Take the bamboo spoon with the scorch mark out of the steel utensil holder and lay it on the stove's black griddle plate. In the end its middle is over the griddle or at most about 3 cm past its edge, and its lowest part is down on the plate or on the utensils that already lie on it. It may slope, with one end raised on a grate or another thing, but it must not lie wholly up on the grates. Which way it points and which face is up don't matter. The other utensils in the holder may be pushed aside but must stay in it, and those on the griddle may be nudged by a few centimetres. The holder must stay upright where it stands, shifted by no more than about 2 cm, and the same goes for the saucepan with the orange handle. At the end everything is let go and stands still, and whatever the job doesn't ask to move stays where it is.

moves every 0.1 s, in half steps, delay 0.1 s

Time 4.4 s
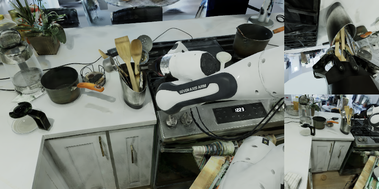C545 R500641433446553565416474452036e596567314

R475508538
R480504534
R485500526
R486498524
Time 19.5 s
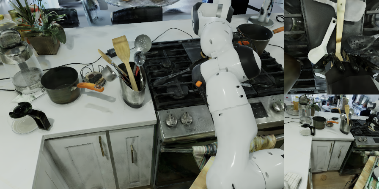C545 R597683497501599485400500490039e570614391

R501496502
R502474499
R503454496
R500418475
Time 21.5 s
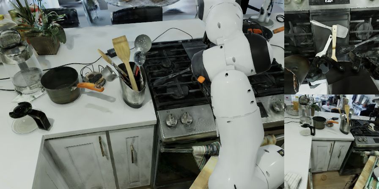C545 R595659483501599485401500490089e565594378

R498500505
R500500504
R500500504
R502500504
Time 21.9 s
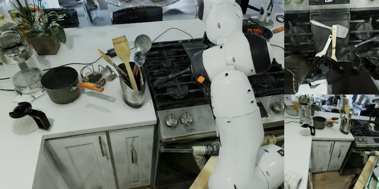C545 R595659483502599486401500490089e565594377

R502500504
R502500504
R502500504
R502500504
R502500504
R502500504
R502500504
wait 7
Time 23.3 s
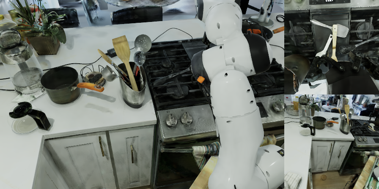C545 R595659484502599486401501490089e565594378

hold
R497498499
R496498497
R496498497
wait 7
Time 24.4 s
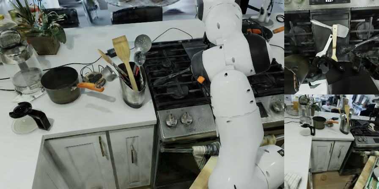C545 R595659484502599486401501490089e565595378

hold
hold
hold
hold
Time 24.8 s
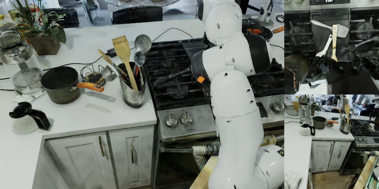C545 R595659483502599485401501490089e565595378

done
